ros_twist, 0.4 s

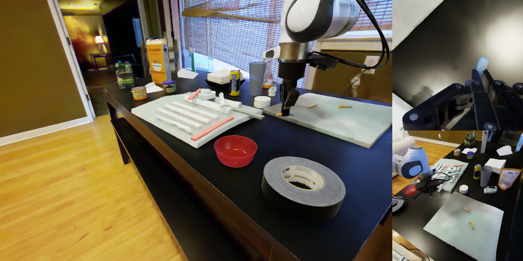R 473 -97 83, -3 1 -100, -69 72 3, 7. Camera 180 503 337, 71 -53 -46, -62 -78 -6

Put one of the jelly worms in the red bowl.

twist: {linear: {x: -0.002, y: 0.149, z: 0.000}, angular: {x: -0.01, y: -0.01, z: 0.02}}
gripper: {position: 0.000}
